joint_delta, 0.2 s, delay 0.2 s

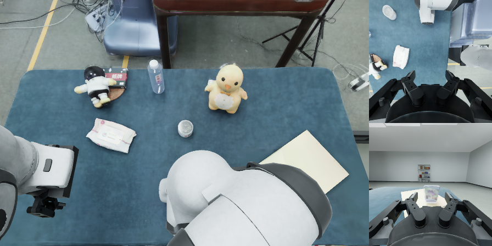R joints 30 39 3 -134 -58 82 130, 333 -290 90, 0 -100 4, -100 0 1, 76. L joints 0 -40 -1 -154 0 112 46, 326 249 303, -3 2 -100, -100 2 3, 85. Camera 245 -33 851, 39 -1 -92, -2 -100 0

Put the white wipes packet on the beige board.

R505450538555558508457499 L522503535502526502539500
